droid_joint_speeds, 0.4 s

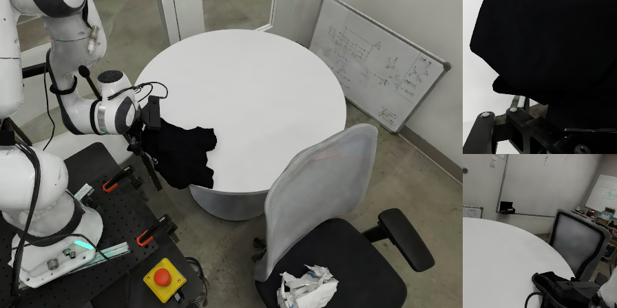R joints 39 41 -3 -148 -10 188 -101, 299 236 18, 0 0 -100, -52 -85 0, 84. Camera 155 -453 937, 34 41 -85, 76 -65 0

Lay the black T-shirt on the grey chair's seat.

[0.01, -0.01, 0.00, -0.01, 0.00, 0.00, 0.00, 0.48]
